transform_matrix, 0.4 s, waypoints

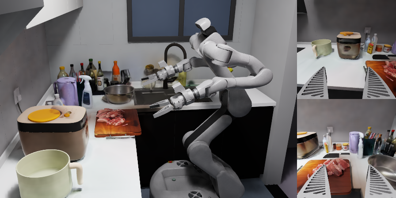R 362 -267 244, 94 0 -35, -1 -100 -2, 119. L 360 284 236, 93 3 -36, 3 -100 0, 119. Base. Camera 554 1771 855, -10 -93 -34, -99 11 0
right matrix: 0.346 -0.007 0.938 0.362 -0.021 -1.000 0.000 -0.267 0.938 -0.020 -0.346 0.244; gripper: 0.119
left matrix: 0.357 0.035 0.933 0.360 0.015 -0.999 0.031 0.284 0.934 0.003 -0.358 0.236; gripper: 0.119
base: 0.000 0.000 0.000

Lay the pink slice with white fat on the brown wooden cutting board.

right matrix: 0.345 -0.007 0.939 0.362 -0.021 -1.000 0.000 -0.267 0.938 -0.020 -0.345 0.244
base: 0.019 0.000 0.000
